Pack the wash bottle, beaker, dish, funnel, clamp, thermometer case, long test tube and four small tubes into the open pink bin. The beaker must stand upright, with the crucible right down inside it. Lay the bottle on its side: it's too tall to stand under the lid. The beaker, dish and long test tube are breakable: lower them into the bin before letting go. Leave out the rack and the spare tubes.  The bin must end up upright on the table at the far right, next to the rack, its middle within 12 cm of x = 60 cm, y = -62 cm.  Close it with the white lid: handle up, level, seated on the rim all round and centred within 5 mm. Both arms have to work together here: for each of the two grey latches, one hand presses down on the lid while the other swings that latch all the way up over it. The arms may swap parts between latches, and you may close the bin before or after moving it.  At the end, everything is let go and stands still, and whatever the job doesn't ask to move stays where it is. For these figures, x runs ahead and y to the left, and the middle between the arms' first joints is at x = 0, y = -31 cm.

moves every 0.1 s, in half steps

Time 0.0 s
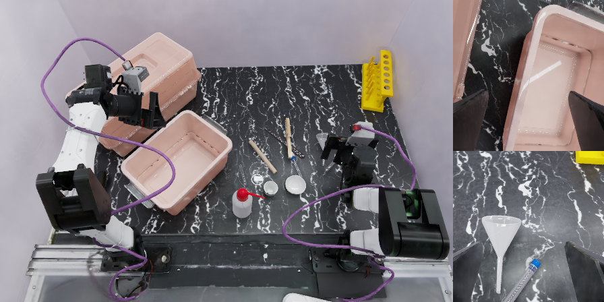C560 R587714383511526596599503488091 L440685387552570550584468457092

R482494512494498500500 L483476493503488505500
R462488523489498501500 L466452486506476508500
R442482536483498501500 L449434481511464513500
R431470547481498501500 L435416479517456515500
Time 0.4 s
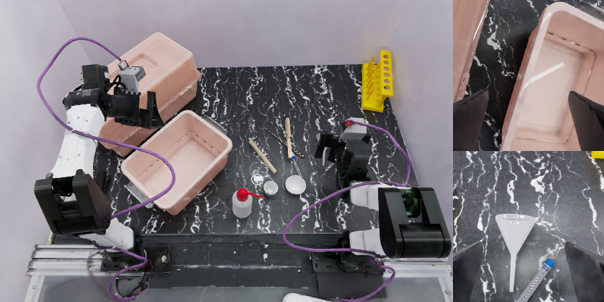C560 R580714386506533594600502492091 L437682385545571554589471464092

R431474545477502502495 L419414483520450518500
R433490539471504500495 L412424487518448518500
R454508522473506501500 L429446494513458514500
R453520520469508499486 L428450498513460514500
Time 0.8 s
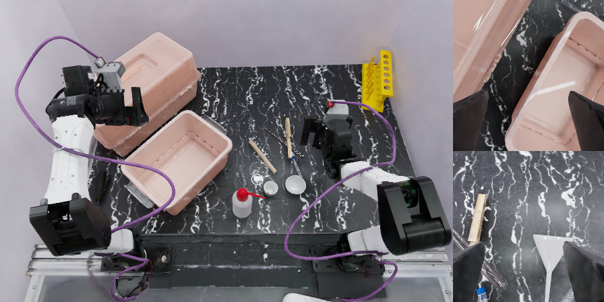C560 R568710392503542591600503495085 L427675382527571566596480482092

R449520519468508497486 L425448500515458515500
R450510523473506499490 L432448499517464515500
R440506527475504499477 L421440498520460516500
R443512525473506499478 L417436499522458519500
